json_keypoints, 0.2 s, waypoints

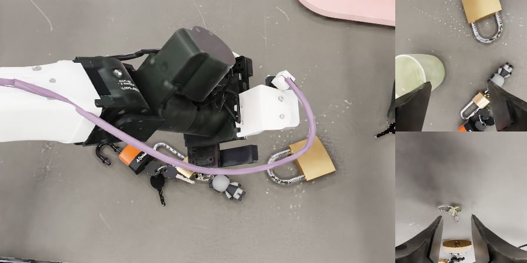R 311 -304 27, -4 -1 -100, -90 -43 4, 39. L 230 -21 116, 32 -63 -70, -94 -13 -32, 79. Camera -114 -10 728, 48 5 -88, 8 -100 -1
{"right": {"points": [315.5, -302.8, 146.5, 337.3, -290.9, 25.5, 284.2, -316.4, 27.8]}, "left": {"points": [191.2, 54.8, 200.4, 183.3, -27.6, 100.3, 276.7, -14.9, 131.8]}}

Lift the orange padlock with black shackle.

{"right": {"points": [303.9, -294.4, 210.5, 334.2, -275.5, 92.1, 285.2, -308.5, 89.1]}, "left": {"points": [204.5, 124.2, 194.0, 171.5, 92.8, 73.8, 257.0, 63.9, 93.3]}}
